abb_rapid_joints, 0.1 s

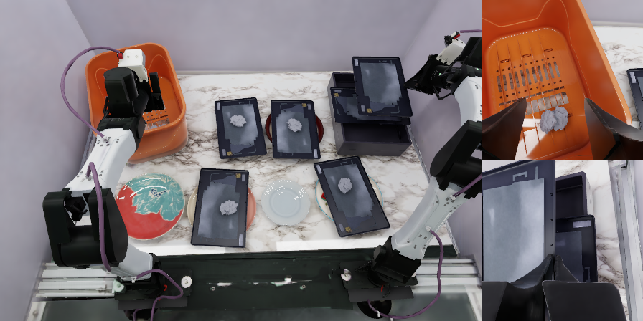R joints -27 121 110 -30 -28 2, 530 -481 184, 80 12 -59, -11 -93 -34, 4. L joints 1 89 67 3 0 -1, 481 319 227, 94 2 -34, 3 -100 0, 65. Camera -102 76 851, 49 -2 -87, -4 -100 0
T_ROB_R: MoveAbsJ [-27.2,121.3,110.4,-30.5,-28.0,2.5], vmax, fine, tool0;
T_ROB_R: g_MoveTo 4.4;
T_ROB_L: MoveAbsJ [0.7,89.5,67.1,2.8,0.3,-0.8], vmax, fine, tool0;
T_ROB_L: g_MoveTo 65.3;

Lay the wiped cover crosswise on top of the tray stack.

T_ROB_R: MoveAbsJ [-27.1,120.7,109.6,-33.2,-31.7,1.6], vmax, fine, tool0;
T_ROB_R: g_MoveTo 0.0;
T_ROB_L: g_MoveTo 65.4;
